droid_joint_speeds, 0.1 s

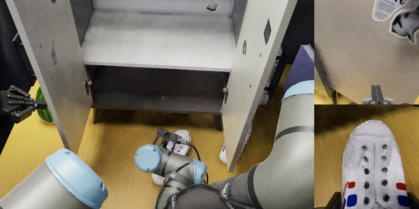R joints -20 -106 -130 -36 57 94, 411 -53 35, 52 -23 -82, -41 -91 0, 87. L joints -34 -65 -117 -126 41 136, 380 321 348, 38 -78 -50, -90 -44 0, 0. Camera -198 -33 1039, 65 3 -76, 4 -100 0

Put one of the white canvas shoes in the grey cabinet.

[0.00, 0.00, -0.01, 0.02, 0.00, -0.02, 0.05, 0.00, 0.00, 0.00, 0.00, 0.00, 0.00, 1.00]
